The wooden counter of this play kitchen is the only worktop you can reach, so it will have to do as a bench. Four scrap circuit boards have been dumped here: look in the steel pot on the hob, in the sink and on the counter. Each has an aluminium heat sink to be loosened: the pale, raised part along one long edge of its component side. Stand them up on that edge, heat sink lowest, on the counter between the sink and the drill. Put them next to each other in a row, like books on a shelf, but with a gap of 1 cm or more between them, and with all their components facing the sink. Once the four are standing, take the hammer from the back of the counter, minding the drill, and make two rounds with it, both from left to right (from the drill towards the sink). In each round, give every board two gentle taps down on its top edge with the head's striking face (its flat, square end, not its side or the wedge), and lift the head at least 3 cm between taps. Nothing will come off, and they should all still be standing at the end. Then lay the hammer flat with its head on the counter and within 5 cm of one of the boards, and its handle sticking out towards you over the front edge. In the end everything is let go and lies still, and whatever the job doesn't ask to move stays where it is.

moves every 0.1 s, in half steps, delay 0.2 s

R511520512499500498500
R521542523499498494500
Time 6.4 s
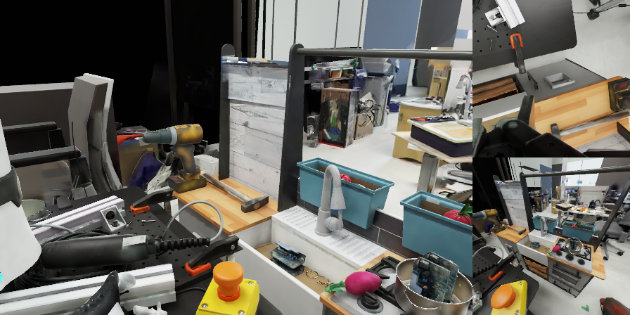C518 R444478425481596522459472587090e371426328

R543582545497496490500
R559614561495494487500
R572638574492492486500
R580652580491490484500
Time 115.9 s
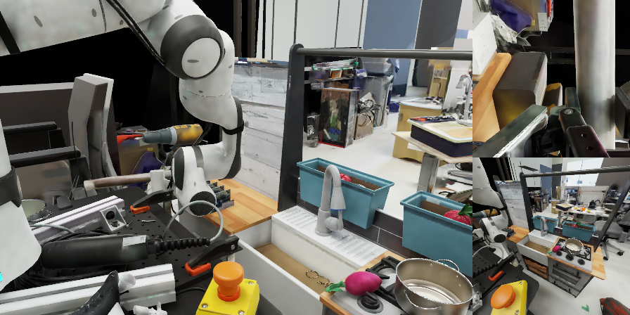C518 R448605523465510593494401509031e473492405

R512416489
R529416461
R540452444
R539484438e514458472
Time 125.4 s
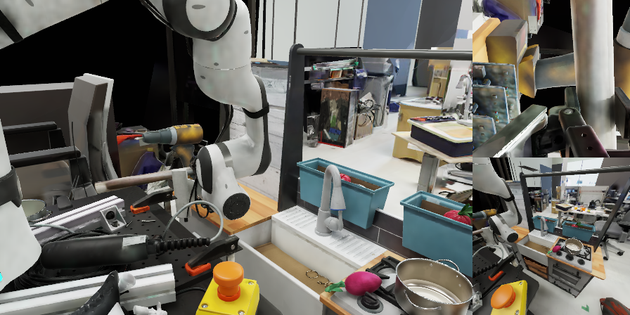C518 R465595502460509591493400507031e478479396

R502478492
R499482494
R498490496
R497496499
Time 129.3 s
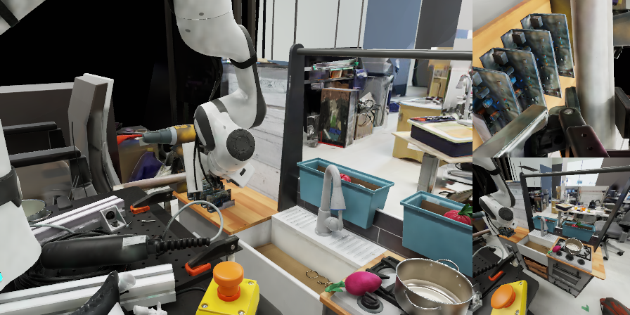C518 R480597501474558577483418555031e465460404

R576510468431504474490
R582514471433504473490
R586514474432504471490
R588514477434502470490
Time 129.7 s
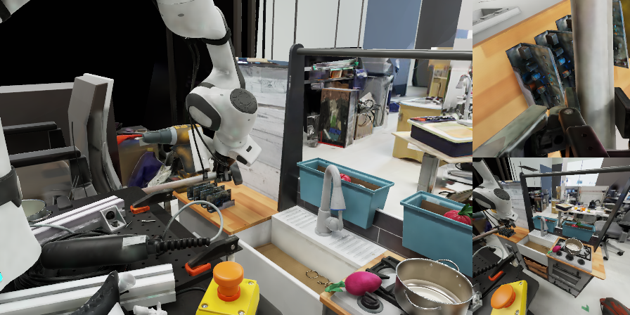C518 R487600496478583552476444579031e454456412

R588516482436500471490
R583526485443494474490
R581538486447490479490
R572550486457484485490
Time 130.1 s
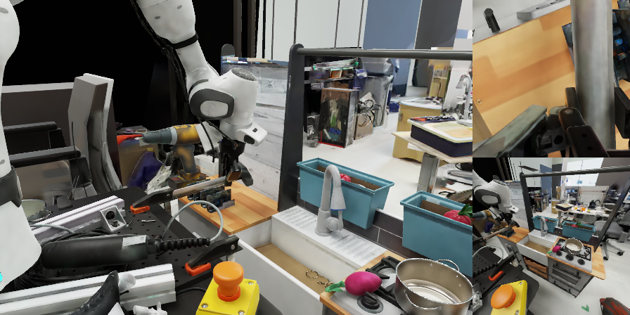C518 R494602492487597520469477592031e442459422

R565556490466478489490
R553556492477476495490
R544552497484474500490
R536548499490474503490
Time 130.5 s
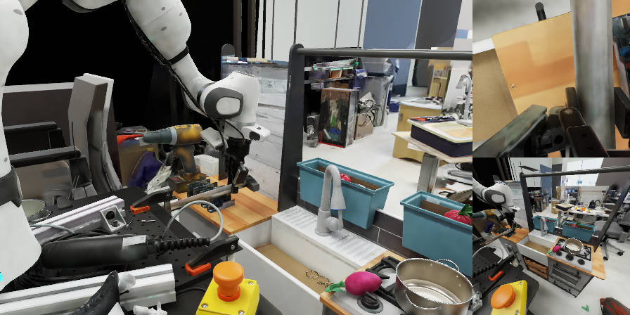C518 R498610489488599499459496591031e438469428

R532544501494472506490
R530542502497474506490
R526542506497476506490
R524542510497480506490
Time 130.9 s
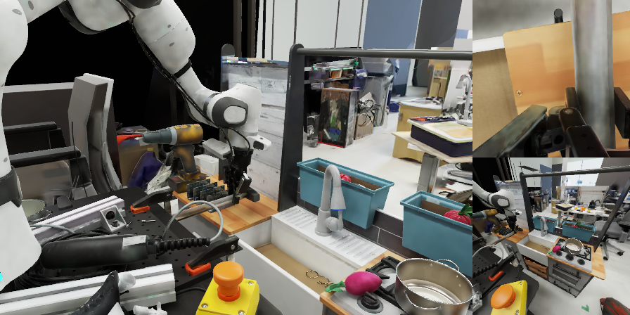C518 R498617487485598491450500586031e440478430

R521542514498482505490
R522538515499486503490
R524534514501488502490
R526526511502492499490
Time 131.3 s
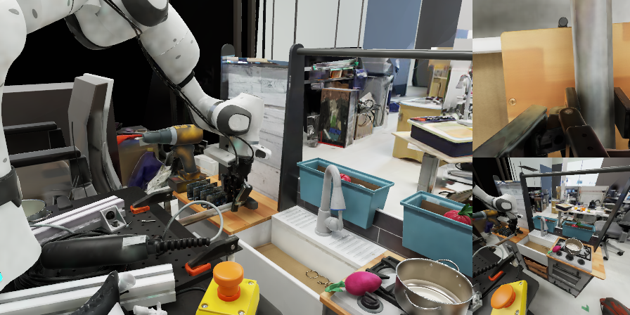C518 R496624488481597487443500582031e442485430

R529518507502494499490
R531508506504494498490
R532504505
R530504504
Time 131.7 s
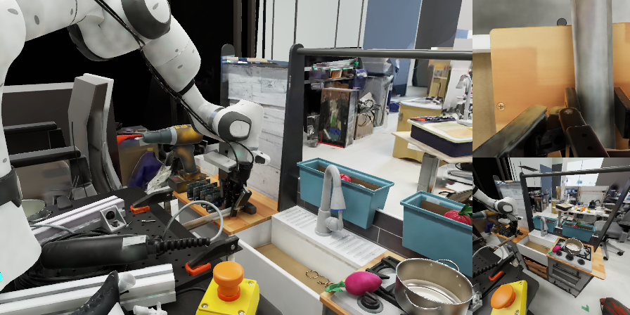C518 R496627489480597486442500581031e443490430

R529504503
R528504501
R528504501
R526504502
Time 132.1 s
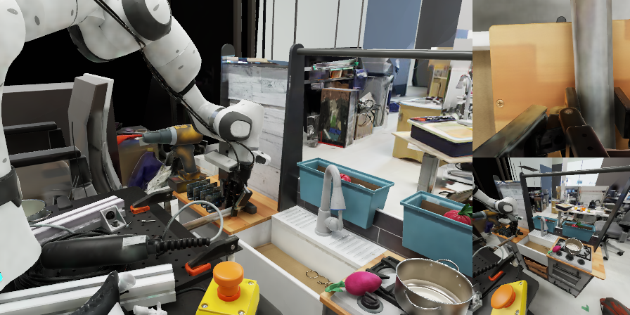C518 R496627489480597486441500581031e443490430

R522504502
R513502502
R504502503
R497502504
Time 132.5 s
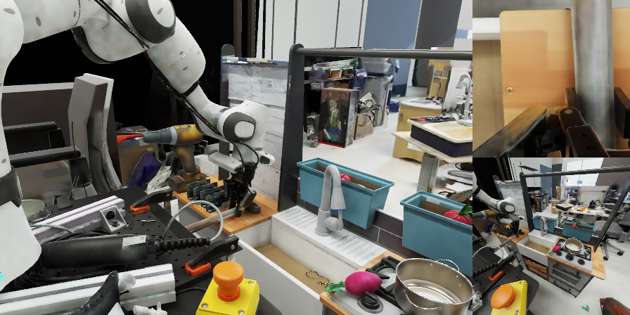C518 R500628488481597487440499580031e445491429

R495500503
R495500503
R496500502
R496500502
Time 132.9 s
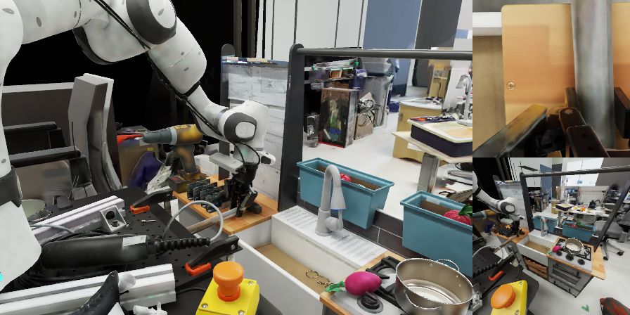C518 R500628489481597487440499580031e445492429

R496500500
R496500500
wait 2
R498500496
R500500496
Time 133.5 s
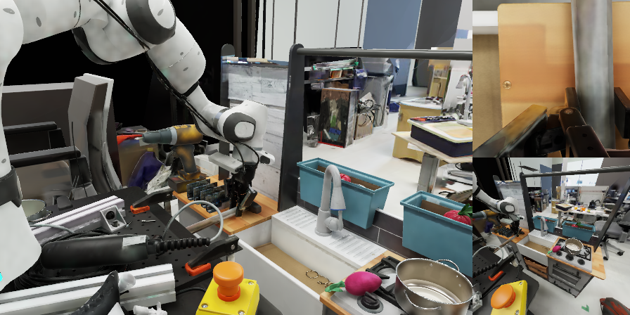C518 R500628490481597487440499580031e445492429

R500500496
R499500498498502501514
R500500500498502501511
R499478498498502501511
R497458495498502501505
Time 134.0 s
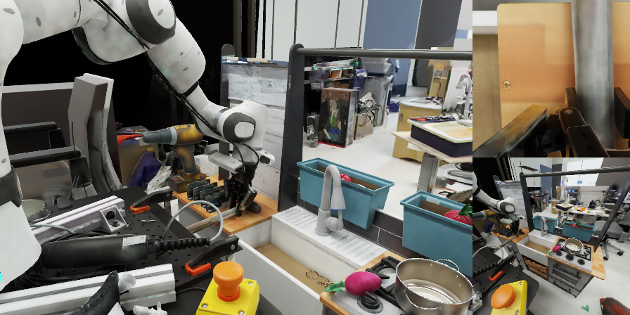C518 R500628490481597487440499580036e445491429

R494424497503502496500
R487396493503502494500
R477362499511502483500
R467336502518502474500
